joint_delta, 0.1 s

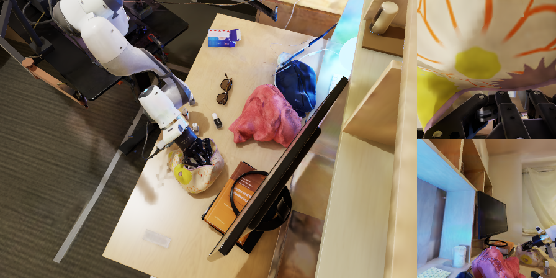R joints -41 66 25 -95 -21 207 -24, 782 -217 73, 82 -1 -57, -5 99 -10, 20. Camera 1074 -530 1138, -31 33 -89, 74 67 -1

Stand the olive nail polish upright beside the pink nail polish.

R503499499502502496500501
